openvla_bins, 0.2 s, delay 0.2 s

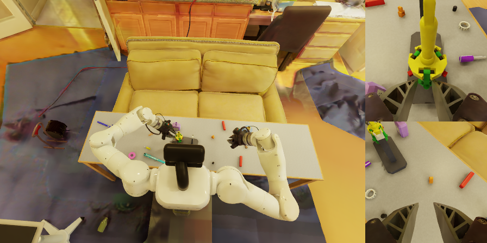R 306 118 1198, -41 8 91, 67 -65 36, 21. L -59 103 1328, 64 50 58, -24 85 -47, 21. Camera 1500, 0 -49 -87

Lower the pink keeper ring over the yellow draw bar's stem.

128 128 128 128 128 128 66 96 137 122 132 116 107 187
